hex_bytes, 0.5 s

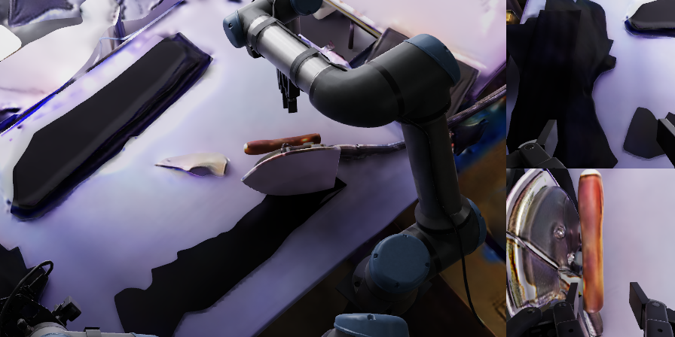R 89 1617 826, 8 63 -77, -19 77 61, 48. L -372 1304 234, -35 88 31, 67 0 74, 88. Camera 1720, 0 93 38, 100 0 0

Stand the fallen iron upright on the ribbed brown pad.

82E7A8B587FA8197E271F800800800800800800000
